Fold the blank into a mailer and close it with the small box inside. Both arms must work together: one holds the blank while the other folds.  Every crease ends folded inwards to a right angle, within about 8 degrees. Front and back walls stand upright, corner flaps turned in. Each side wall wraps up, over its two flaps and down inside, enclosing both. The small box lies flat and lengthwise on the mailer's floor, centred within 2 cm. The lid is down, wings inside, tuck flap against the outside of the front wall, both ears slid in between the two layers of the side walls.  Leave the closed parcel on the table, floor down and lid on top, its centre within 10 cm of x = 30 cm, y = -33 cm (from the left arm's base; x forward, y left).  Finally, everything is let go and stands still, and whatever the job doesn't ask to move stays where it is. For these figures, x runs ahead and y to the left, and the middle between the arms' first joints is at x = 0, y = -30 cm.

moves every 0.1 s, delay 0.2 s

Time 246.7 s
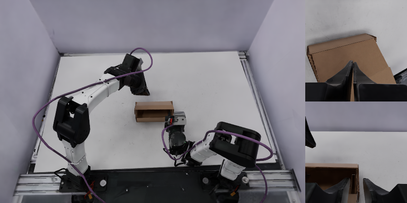C559 R518711364500500600600500500024 L490710389546580538587451497000

R500500500500500500516
R500500500500500500516
R500500500500500500512
hold
hold
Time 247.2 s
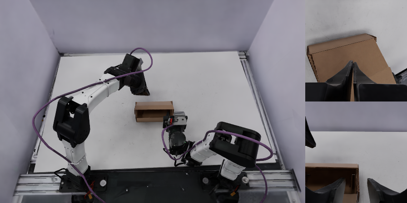C559 R518711364500500600600500500039 L490710389546580538587451497000

hold
R501500494
R501500488
R502500482
R504502479
R509505479
R510506479500502498500
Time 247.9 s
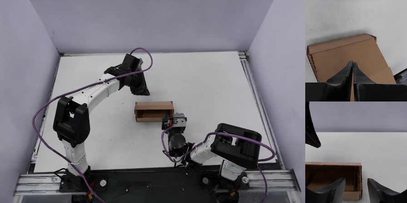C559 R517709361498500600600502502039 L490710389546580538587451497000

R512505482498502499500
R512504484497502500500
R518504489491501503494
R522509492486500504494
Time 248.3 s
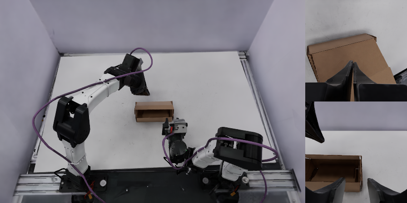C559 R517709355497500600600503503039 L490710389546580538587451497000

R526516493480498504488
R525523495476497503492
R521529497472495501489
R519531497470493501494
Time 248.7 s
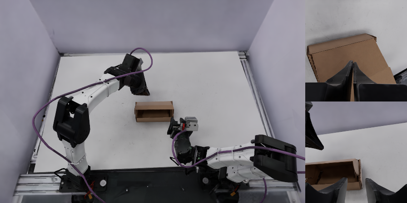C559 R522704353496507600598518503030 L490710389546580538587451497000

R516531497470491502490
R513529496470489503494
R508525496471488505490
R503520497472487507494
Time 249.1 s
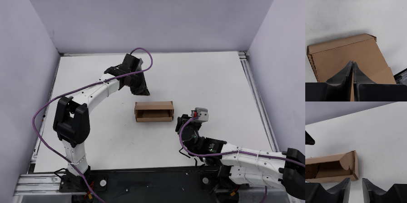C559 R529707355491529595596527501018 L490710389546580538587451497000

R499516497474486508493 L499503497
R496513496476487508500 L498506494500498500500
R494510495480487508500 L497508492
R492508494485489505500 L497504494
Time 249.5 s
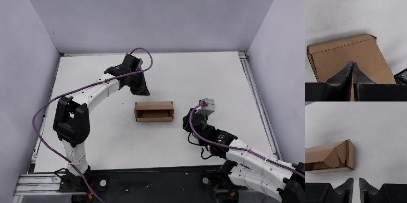C559 R533711357482549585594535499008 L490710389546580537587451497000

R493508495487490504494 L498496497503498498500
R495506497488491504494 L500491498504498497500
R499503501488492504500 L499493496504497498500
R500502502489492505500 L500495495504497498500
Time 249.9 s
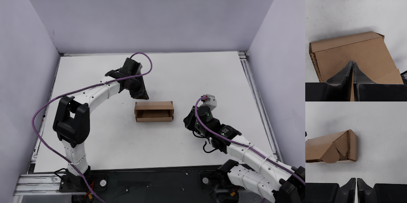C559 R533713356473560575591542499001 L489715387545582535588452500000

R497501500492492503500 L500494497504498498500
R495502498495493501500 L502493498503499498500
R495501497498494499500 L504490500504500498500
R496500499499495499500 L504490500503500499500
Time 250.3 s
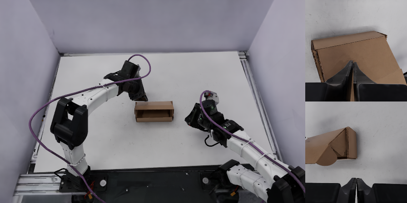C559 R534714357468565568588547497000 L488716385544582537588452502000

R498499501500496498500 L503490499503500499500
R498499502500497498500 L503490499503500499500
R499499502 L503491499503500499500
L502493499
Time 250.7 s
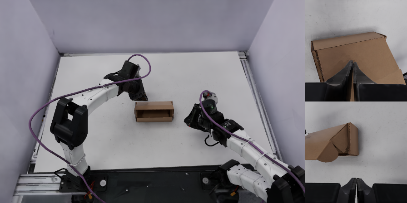C559 R533714356465567566588547499000 L488716386544581538588452502000

L501498499
L500503499
L499505499
L500503499
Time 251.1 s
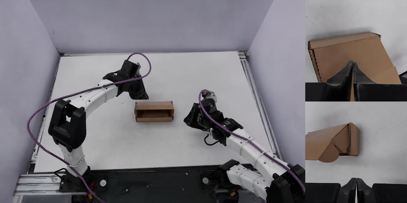C559 R533714357465567566589546500000 L489713386545580540587450501000

L500503500
L500502500
L500502500
L500502500
L500502500
L500502500
L500502500
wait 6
L501505495
L502508490
L502512486
L502511486
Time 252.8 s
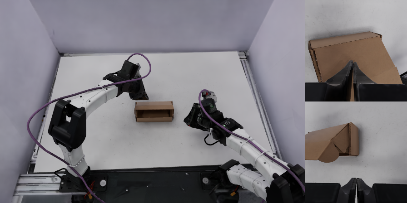C559 R533714357465567565589546500000 L489714385545580540587451501000

L501506490502499498500
L501503493504499498500
L501500496505499497500
L502499498505499497500
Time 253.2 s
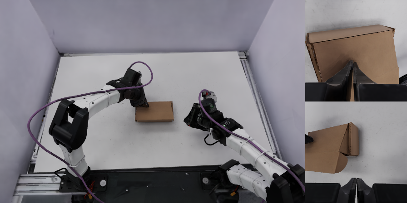C559 R533714357465567565589546500000 L489722379543583536588453503000

L503496501505499497500
L502495502504499497500
L502494503504499498500
L502496502504499498500
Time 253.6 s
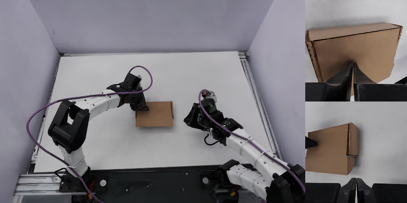C559 R533714357465567565589546500000 L489726377543582537588452502000

L501498501503499498500
L501499500503500498500
L501499501
hold
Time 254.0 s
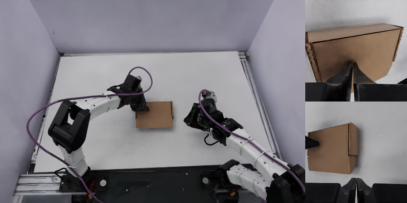C559 R533714357465567565589546500000 L489727378544581538587452502000

hold
L499499498
L499499498
L499498498
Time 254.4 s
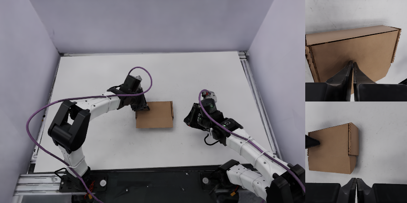C559 R533714357465567565589546500000 L489727378545580540587450501000

L499499498
L499499498
L499499498
L499499498
L499499498
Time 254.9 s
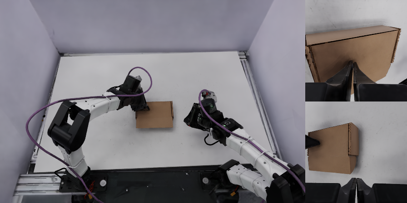C559 R533714357465567565589546500000 L489727378545579540587450501000

L499499498
hold
hold
hold
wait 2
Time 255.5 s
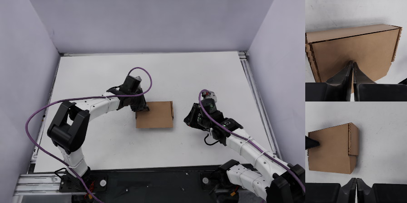C559 R533714357465567565589546500000 L489727377545580540587450501000

hold
R486506502502500499500 L501500501
R473512505503501498500 L500501501
R465515506504501497500 L500502501
R466515509505503498500 L500502501
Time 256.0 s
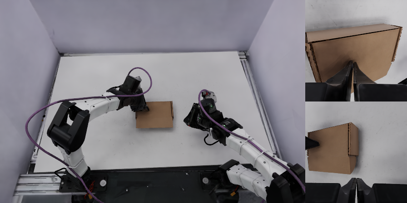C559 R531715356465568565589545500000 L489727377545580539587450502000

R474509512507505499500 L501502501
R478505514507506500500 L501502501
R481502512507505500500 L501502501
R485499511506505501500 L501502501
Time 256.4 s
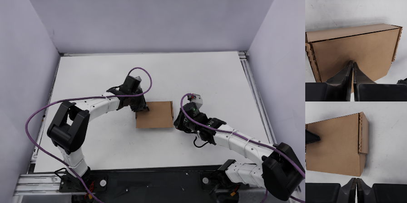C559 R521722356467569564591541503000 L489727377545580539587450501000

R487497509506504501500 L501502502
R488497508506503502500 L501502501
R489499506505502501500 L500502501
R490500505504502501500
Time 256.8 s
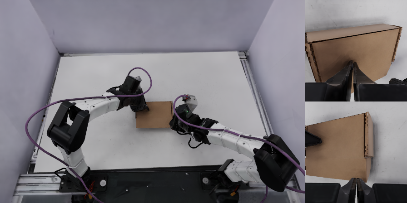C559 R516724358469568566591540502000 L489727377545580540587450501000

R490500505503502501500
R490500504503502501500
R491499504503502501500
R494498504503502501500
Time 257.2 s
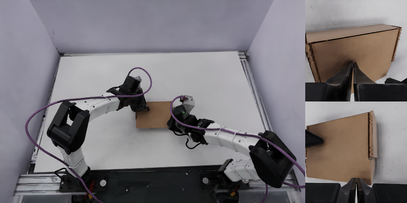C559 R514725358469568567591540501000 L489727378545580540587450501000

R496497504503502501500
R497495504504502501500
R498496503503501501500
R498496503503501501500
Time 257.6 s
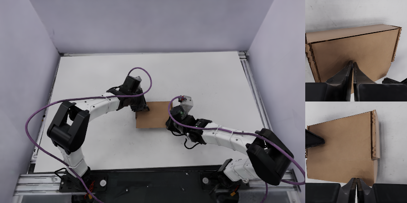C559 R513726358469567567591541501000 L489727378545580540587450501000

R498497502
R498497502
R499498501
hold
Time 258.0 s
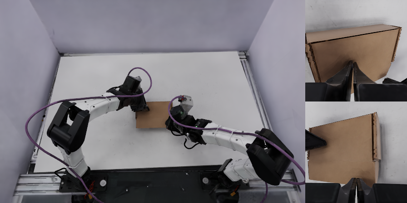C559 R512725359469566568591541501000 L489727378545580540587450501000

hold
hold
hold
R501501499
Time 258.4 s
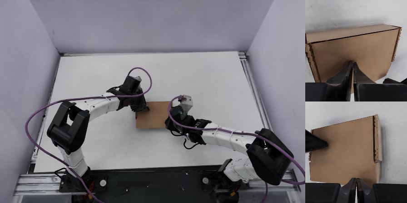C559 R512724359469565570591542501000 L489727378545580540587450501000

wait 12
R501505499
R500507499
R500509499
R501512499
R501515499
R501515499
R501516500
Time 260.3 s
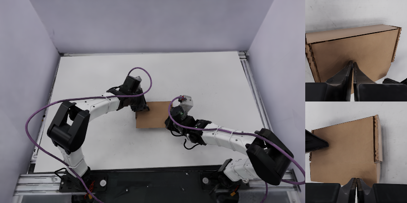C559 R512725360469564570591542502000 L489727378546579540587450501000

R501515501
R501514501
R501515502
R500515503
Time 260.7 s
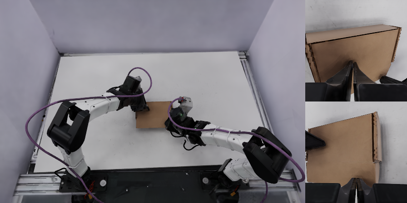C559 R512727360469564570591542501000 L489727378546579540587450501000

R500514503
R501514504
R502513505
R503513505
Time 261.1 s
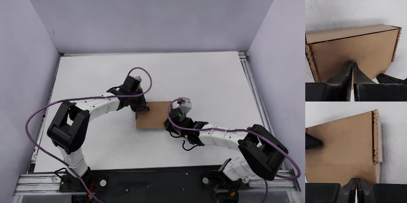C559 R511730360469564570591542501000 L489727378546579540587450501000

R503514505
R503513506
R503512506
R503511506499498498500
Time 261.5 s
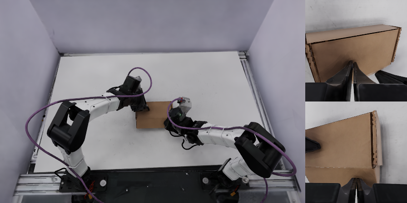C559 R511731362469564570590543500000 L489727378546579540587450501000

R502510507500498498500
R501509507500498498500
R501508509500498498500
R500506510
